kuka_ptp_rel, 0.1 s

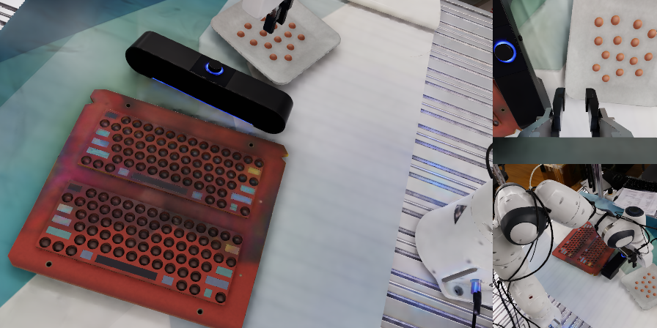R joints -13 4 -14 -140 1 143 36, 433 -221 135, -1 0 -100, -33 -95 0, 24. Camera 385 415 733, 1 -50 -87, -93 -31 18

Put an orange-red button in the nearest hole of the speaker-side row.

PTP_REL {A1 -0.78, A2 1.81, A3 0.02, A4 0.24, A5 1.30, A6 1.46, A7 -1.41}
GRIP(23.1)
